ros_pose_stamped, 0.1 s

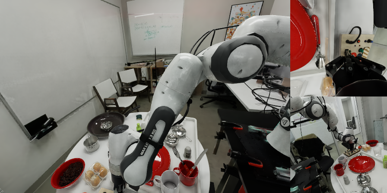R 651 256 45, 3 24 -97, -4 97 24, 0. Camera 424 463 669, 29 -85 -44, -95 -29 -8
pose: {position: {x: 0.6508, y: 0.2557, z: 0.0446}, orientation: {x: -0.017, y: 0.992, z: 0.122, w: 0.019}}
gripper: {position: 0.0000}

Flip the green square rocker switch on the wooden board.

pose: {position: {x: 0.6604, y: 0.2464, z: 0.0754}, orientation: {x: 0.007, y: 0.993, z: 0.106, w: 0.051}}
gripper: {position: 0.0200}
